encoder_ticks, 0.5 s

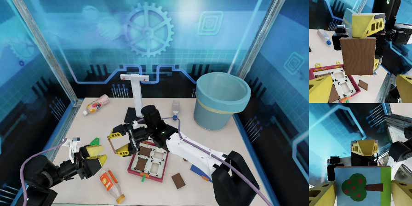R joints 41 101 76 2 -65 100, 238 108 282, -30 94 -16, -45 -29 -84, 61. L joints -8 29 23 3 49 -31, 203 147 278, 55 -83 -5, -69 -49 54, 76. Camera -42 -63 807, 69 3 -72, 2 -100 -1
2517,3200,2915,2069,1314,3189,61,1956,2383,2312,2082,2601,1698,76

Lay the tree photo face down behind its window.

2517,3201,2915,2068,1314,3186,21,1891,2452,2306,2189,2509,1686,75
